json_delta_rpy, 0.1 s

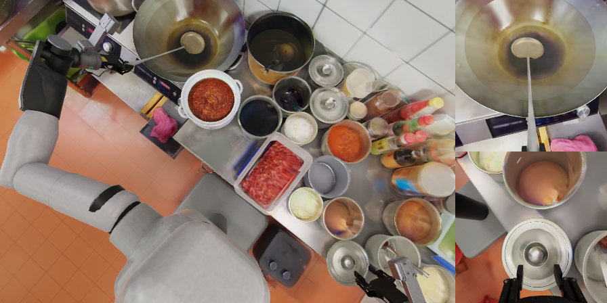R 248 -410 389, 12 35 -93, 80 -59 -12, 42. L 305 640 335, 51 -8 -86, -15 -99 0, 17. Camera 173 63 1187, 13 10 -99, 63 -78 0

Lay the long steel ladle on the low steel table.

{"right": {"grip": 0.61}, "left": {"position": {"x": -0.6, "y": 0.4, "z": 3.3}, "grip": 0.00}}
